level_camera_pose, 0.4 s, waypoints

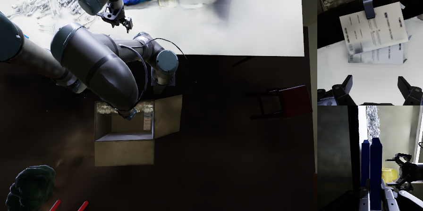R -204 853 349, 6 0 100, -1 -100 0, 20. L -171 803 493, -5 99 -14, -95 0 31, 88. Camera 1634, 7 100 4, 100 -7 0
R449713337506500600499400500020 L457701373495599486405500531088

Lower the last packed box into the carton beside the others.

R449710336505499600500400499000
